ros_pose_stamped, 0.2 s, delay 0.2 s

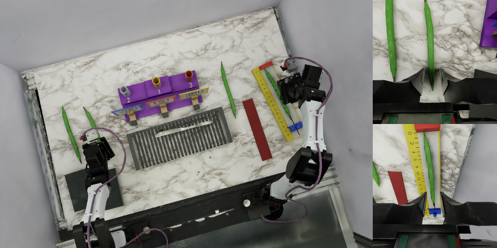R 384 -485 83, 40 2 -92, 11 -99 2, 39. L 383 309 19, 71 8 -70, 12 -99 1, 41. Camera 236 -21 1342, 11 -3 -99, -27 -96 0
right_pose: {position: {x: 0.3839, y: -0.4854, z: 0.0827}, orientation: {x: 0.978, y: 0.057, z: 0.203, w: 0.001}}
right_gripper: {position: 0.0395}
left_pose: {position: {x: 0.3835, y: 0.3089, z: 0.0186}, orientation: {x: -0.920, y: -0.059, z: -0.386, w: 0.020}}
left_gripper: {position: 0.0405}

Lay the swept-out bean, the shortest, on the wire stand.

right_pose: {position: {x: 0.3983, y: -0.4765, z: 0.0551}, orientation: {x: 0.976, y: 0.077, z: 0.203, w: -0.015}}
right_gripper: {position: 0.0397}
left_pose: {position: {x: 0.3836, y: 0.3088, z: 0.0186}, orientation: {x: -0.921, y: -0.058, z: -0.386, w: 0.021}}
left_gripper: {position: 0.0418}
